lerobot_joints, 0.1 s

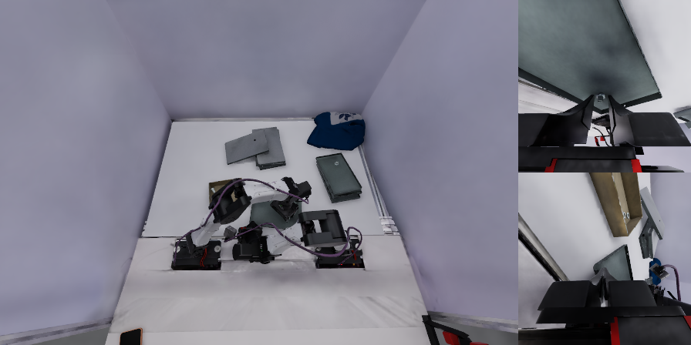R joints 95 115 56 -1 57 -4, 109 71 25, 80 35 -48, 59 -30 75, 0. L joints -67 126 95 -60 0 -110, 137 -99 22, -1 1 -100, 69 -72 -2, 31. Camera -167 40 969, 50 -1 -87, -1 -100 0
{"right_j1.pos": 94.8, "right_j2.pos": 115.4, "right_j3.pos": 56.5, "right_j4.pos": -1.2, "right_j5.pos": 56.8, "right_j6.pos": -4.0, "right_grip.pos": 0, "left_j1.pos": -66.8, "left_j2.pos": 125.8, "left_j3.pos": 95.0, "left_j4.pos": -60.3, "left_j5.pos": 0.0, "left_j6.pos": -110.4, "left_grip.pos": 34}

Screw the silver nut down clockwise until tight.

{"right_j1.pos": 94.8, "right_j2.pos": 115.4, "right_j3.pos": 56.5, "right_j4.pos": -1.2, "right_j5.pos": 56.8, "right_j6.pos": -4.0, "right_grip.pos": 0, "left_j1.pos": -66.5, "left_j2.pos": 125.3, "left_j3.pos": 95.3, "left_j4.pos": -61.6, "left_j5.pos": -0.5, "left_j6.pos": -110.6, "left_grip.pos": 33}
